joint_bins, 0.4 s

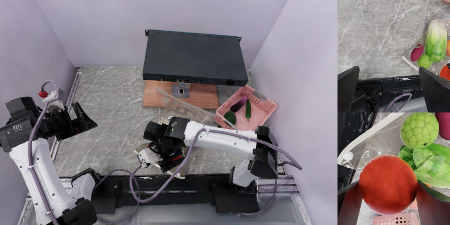R joints 70 95 79 -68 -7 -47, 105 -27 134, -8 14 -99, 89 46 0, 73. L joints 30 52 70 -78 33 6, 175 304 260, 64 -27 -72, 11 -90 43, 88. Camera -122 9 855, 52 -3 -86, -2 -100 2

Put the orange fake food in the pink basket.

123 118 135 116 127 131 97 128 128 128 128 128 128 254
